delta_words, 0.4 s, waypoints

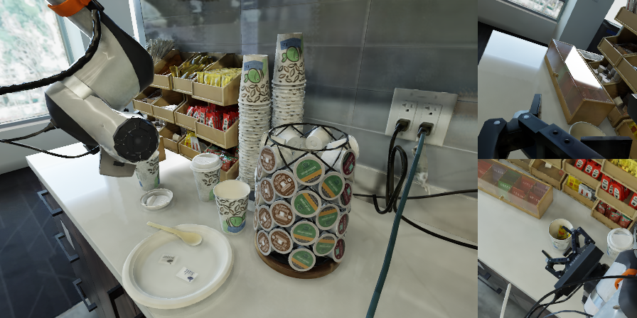R -335 223 671, -52 22 83, 73 -38 56, 88. Camera 447, -1 42 91, 100 2 0

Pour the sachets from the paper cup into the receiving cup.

R right 53 down 51 away 7 tipnear 6 cw 20 tipleft 17
